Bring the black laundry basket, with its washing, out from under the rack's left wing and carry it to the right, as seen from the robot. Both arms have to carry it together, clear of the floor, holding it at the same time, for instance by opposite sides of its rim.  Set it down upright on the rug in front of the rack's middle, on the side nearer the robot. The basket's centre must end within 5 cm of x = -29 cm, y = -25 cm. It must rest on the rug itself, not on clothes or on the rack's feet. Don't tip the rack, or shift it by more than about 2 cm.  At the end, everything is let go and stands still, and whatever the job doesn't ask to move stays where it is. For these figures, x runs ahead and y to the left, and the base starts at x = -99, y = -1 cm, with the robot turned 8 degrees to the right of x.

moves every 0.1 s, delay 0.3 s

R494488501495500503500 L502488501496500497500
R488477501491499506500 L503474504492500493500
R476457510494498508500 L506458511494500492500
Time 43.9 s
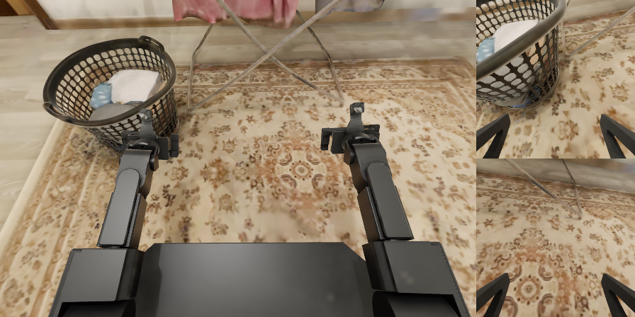C561 R575630350513553584598483496099e577607234 L433633348489555583599517502099e428608232

R468450515496499507500 L505448519496500494500
R459455514497499507500 L508451519497500494500
R455462511497498507500 L509457517497500495500
R454465511497497505500 L509461516497500495500
R455465512498498504500 L513462517498500494500
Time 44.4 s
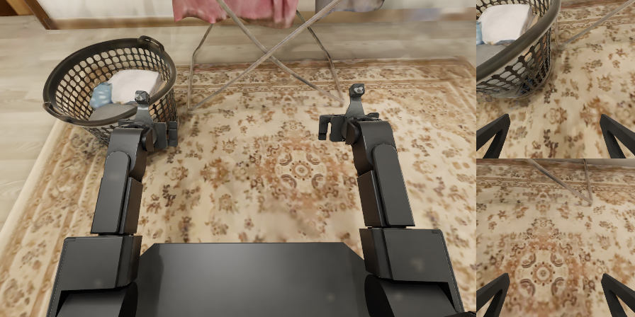C561 R565620351506570571600494498099e573607241 L436621349496570571600506500099e428607239

R470474509 L510473512501500496500
R485486504 L506485507502501498500
R498496500 L502495502
R500498500 L502497502
R500498500 L501498501
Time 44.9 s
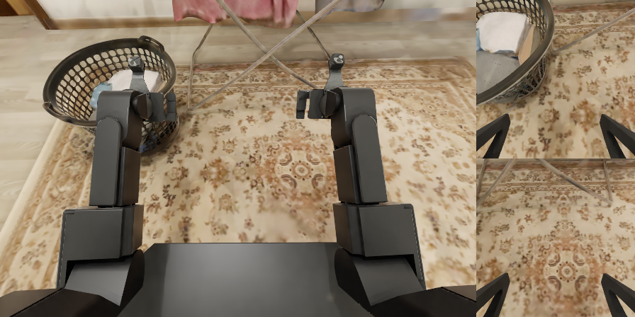C561 R549609355499573568600501500099e564606251 L439609354499573568600502500099e430605249

R500498499 L501499501
R499498499
R499498500
hold
hold
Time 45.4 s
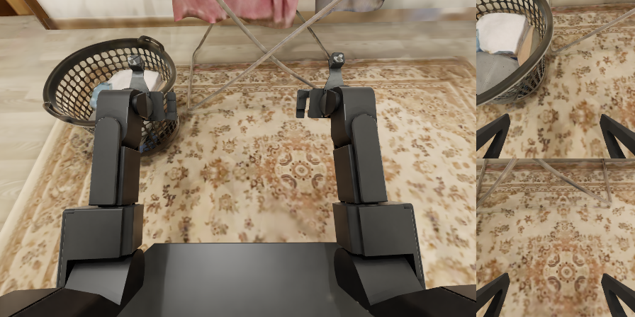C561 R549608355500573568600500500099e564606252 L440609354499573568600501499099e429605249

B504502504
B509504508
B513506512
B517508514
B519509515
B519509516
B519509516
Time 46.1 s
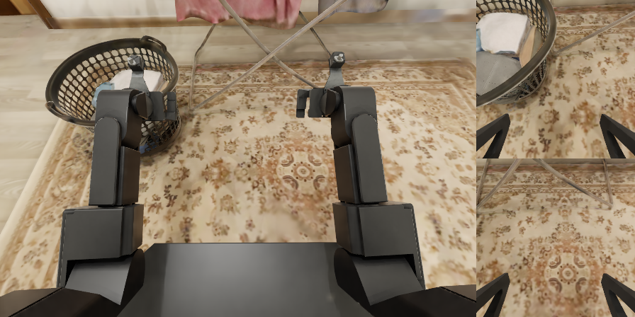C561 R549608355500573568600500500099e563606251 L440609354500573568600501499099e430605249

B519509516
B519509515
B519509515
B519509515
B519509515
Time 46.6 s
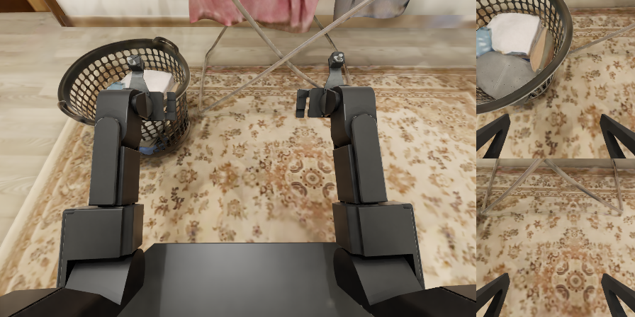C561 R549608355500573568600500500099e563606251 L440609354500573568600501499099e430605249

B519509516
B519509516
B519509516
B519509515
B519508515
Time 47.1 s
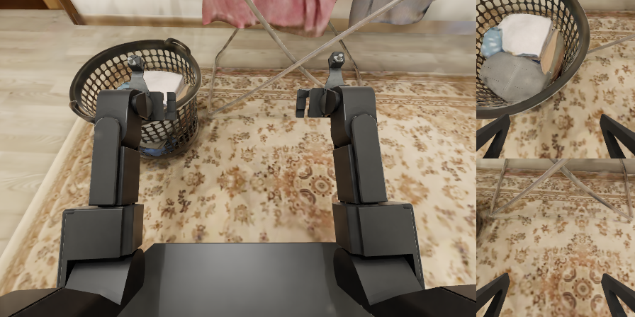C561 R549608355500573568600500500099e563606251 L440609354500573568600501499099e430605249

B519508515
B519508515
B519509516
B519509516
B519509516
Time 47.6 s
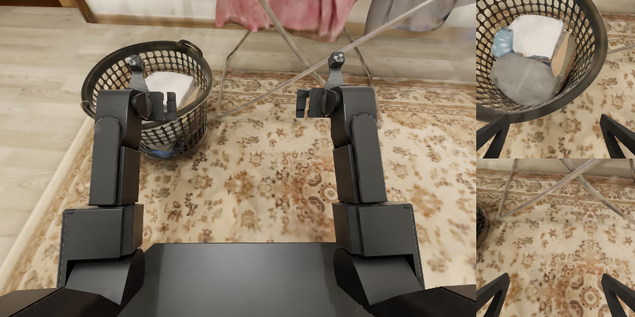C561 R549608355500573568600500500099e563606251 L440609354500573568600501499099e430605249

B519509515
B519509515
B519509515
B520509515
B520509516
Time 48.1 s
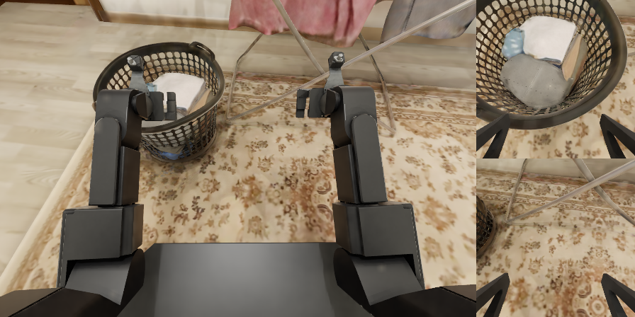C561 R549608355500573568600500500099e563606251 L440609354500573568600501499099e430605249

B520509516
B519509516
B519509516
B519508515
B519508515
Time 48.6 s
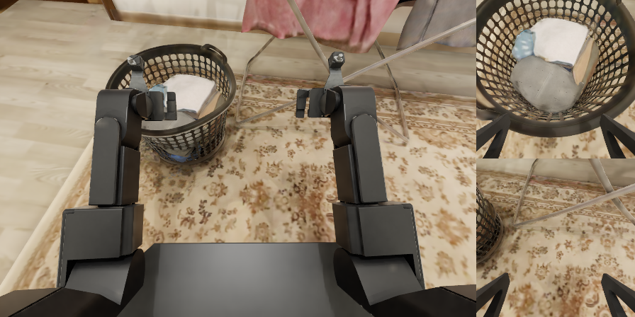C561 R549608355500573568600500500099e563606251 L440609354500573568600501499099e430605249

B519508515
B519509515
B519509516
B519509516
B519509516
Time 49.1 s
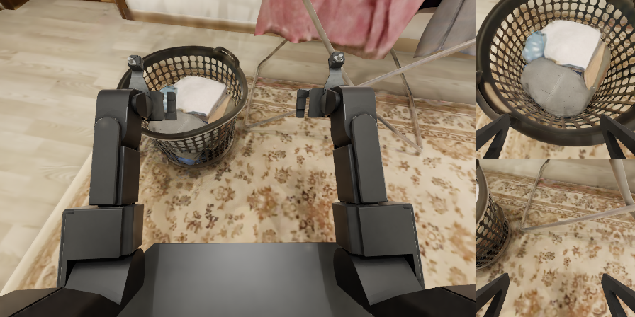C561 R549608355500573568600500500099e563606251 L440609354500573568600501499099e430605249

B520508515
B520508515
B520508515
B519509515
B519509516
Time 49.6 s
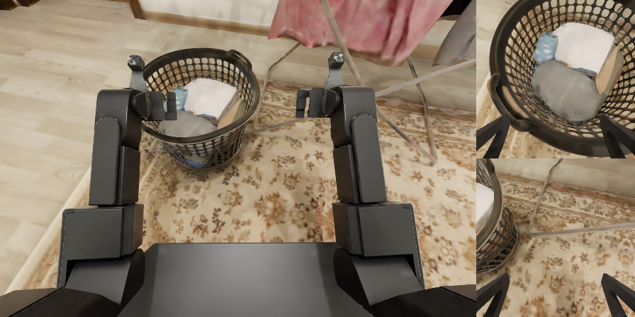C561 R549608355500573568600500500099e563606251 L440609354500573568600501499099e430605249

B519509516
B519509516
B519508515
B515506511
B510504506
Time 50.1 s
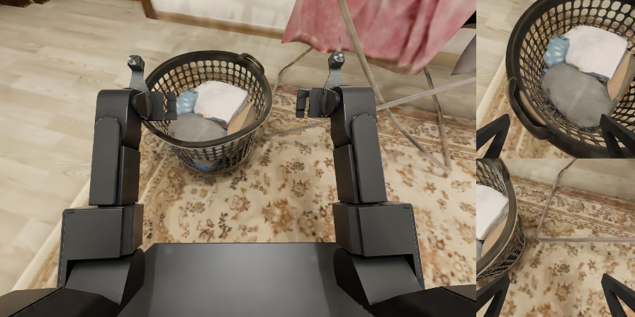C561 R549608355500573568600500500099e564606251 L440609354500573568600501499099e430605249

B506502503
hold
hold
hold
hold
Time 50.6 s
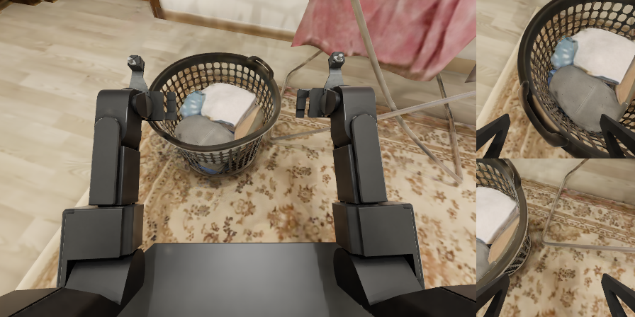C561 R549608355500573568600500500099e563606253 L440609354500573568600501499099e429604251

R491501511498500500500 L491501512
R481502523 L482501523498500500500
R475502527498499501500 L475502525497498501500
R474506527496499501500 L469505525496498502500
R478512528495500500500e494486531 L469512525495499501500
R474513531495499500500e495483535 L468512529495498501500
R475516531494498500500 L468515528495498501500
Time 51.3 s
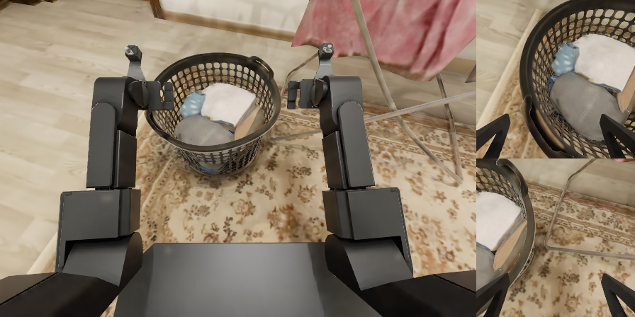C561 R543608363500574567600500499099e559603260 L436608363502575567600499498099e427600258

R478522529493499501500 L472520527494499501500
R477525528492499501500 L472524525493498501500
R481531524493499501500 L476530522493498501500
R486534521493499500500e499481525 L481534518493499502500
R491537514492500500500e502482522 L485536512492499502500
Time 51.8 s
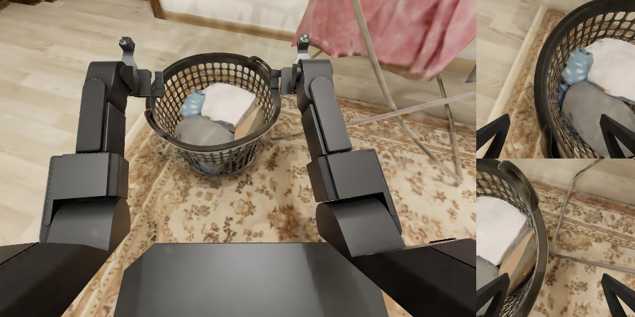C561 R534613378501578562600500499099e556595274 L425614378501578562600499499099e423592270

R497528510494499498500 L486528507494499502500
R501523507496500499500 L487522504496499502500
R501521505 L488520502498499502500
R502521503 L489519501498499502500
R501517502 L490517499498500502500
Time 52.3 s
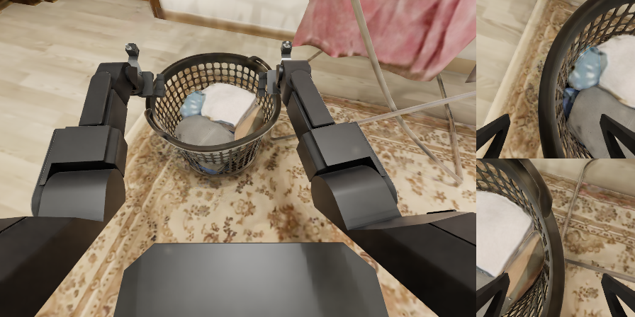C561 R529624386500582558600500500099e553589284 L423625386502581558600498499099e422585279

R499513502 L491513500498500502500
R498510503e505493507 L491511500498499502500
R497509503e505493508 L491510500499499503500
R502509503 L492509500
R507511502 L493510499
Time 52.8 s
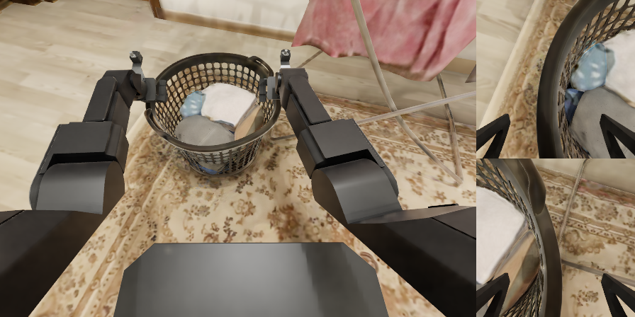C561 R529631387499583556600502499099e553587286 L422631387502582557600498500099e422583282

R506510501 L493507499
R505506500 L494504499
R504502501 L494503499
R504501501 L493502499
R504501501 L493501499
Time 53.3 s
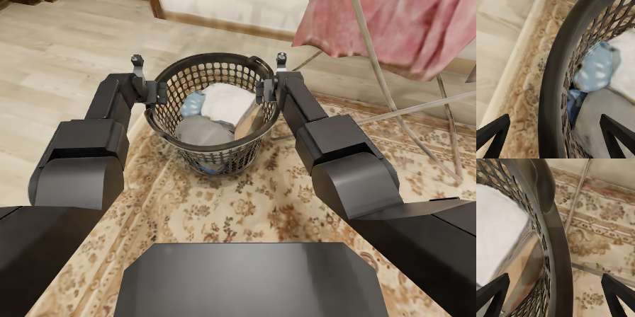C561 R528634388500583556600500500099e553585288 L421634388501582557600499500099e422582283

R504501501 L493501499
R504501501 L496501499
R504502500 L496501499
R504502500 L496500499
R504501500 L496500499
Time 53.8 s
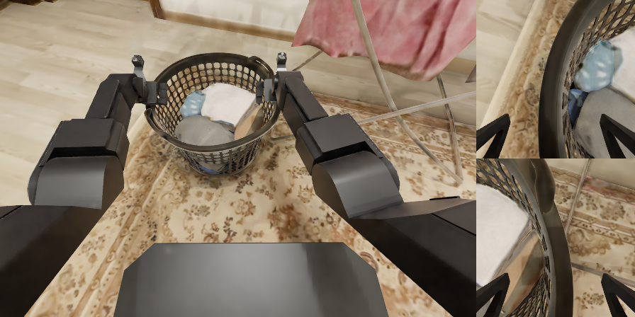C561 R528634388500583556600501500099e553584288 L421635388500582557600500500099e421582283

R502500500 L496500499
L498501499
hold
hold
hold
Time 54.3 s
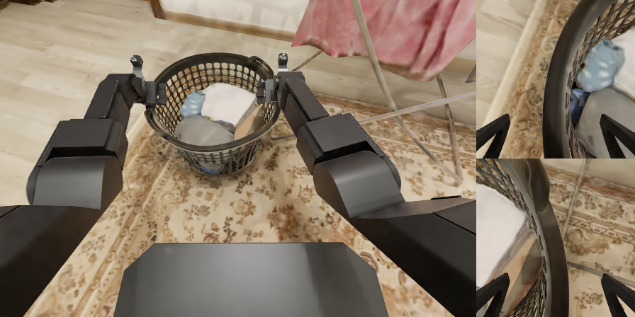C561 R529634388500583556600500500099e554584288 L420634388500582557600500500099e421581283

R499500500501500501460 L500501499499500500460
R499499500501500501460 L500501499499500500460
R501500499500500500460 L500500500500500499460
R500501499500500500460 L500500500500500500460
R500500500500500500460 L500500500500500500460
R500500500500500500467 L500499501500500500465
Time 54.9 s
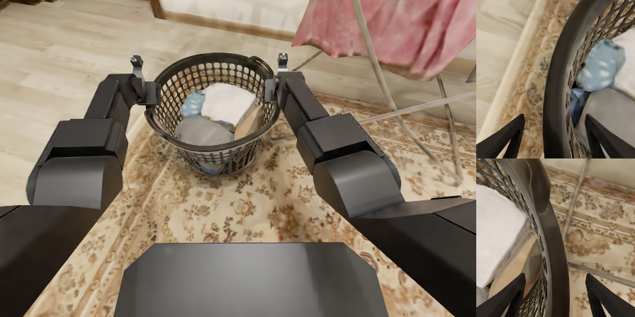C561 R529634388500583556600500500049e554584288 L420635388500582557600500500050e421581283

R502500500500501500483 L497500500500499500482
R502501500500501500483 L497500500500499500482
R502500500500501500483 L498500500500499500482
R502492500 L498491499
R502484499 L498483499
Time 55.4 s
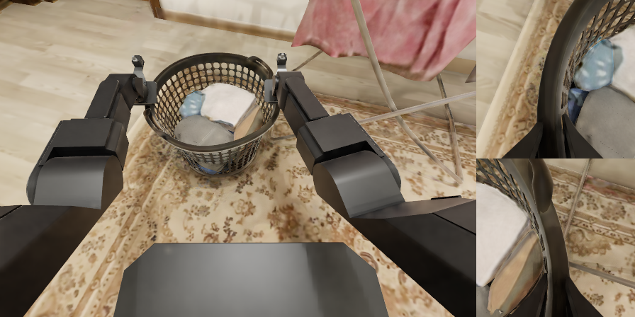C561 R528634388499583556600501501018e554585288 L421635388500582557600500499019e421582283

R505472497 L502472496
R508462496504499499490 L504461495504501500490
R515461490506499499490 L511460489506501500490
R519462485507500499490 L514463482507501500490
R519468488507500499490e523511484 L516470485507502500490
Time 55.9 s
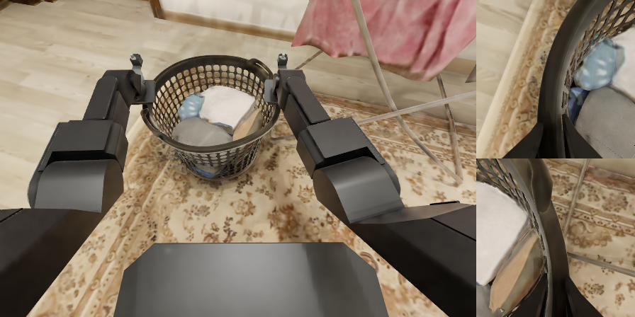C561 R528631382498586551600502500018e555588284 L421631383499586551600500501018e421585280

R521475485506500498490e525510483 L518476482506502500490
R524478480505500498490 L521480476505501499490
R523480479506500498490 L520480475506501499490
R524484477505500498490 L521482474505501499490
R524484476505501499490 L520485472504501500490
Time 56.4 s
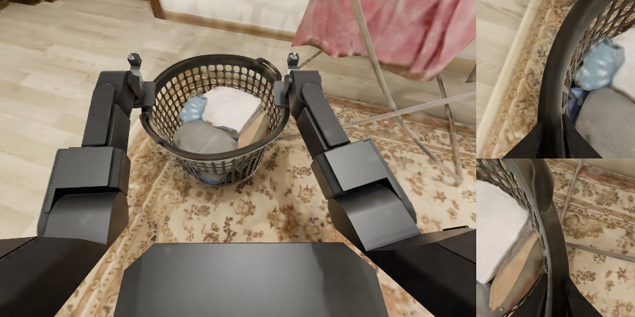C561 R534624371498585552600502501017e563595274 L427624372499585553600501500018e423594268

R524482478505501499490 L520483475505501500490
R524482478505501499490 L521483474505501500490
R524483477505501499490 L521484472505501500490
R524485477505501499490 L521485473505502500490
R524487476504501499490 L521486472504502500490
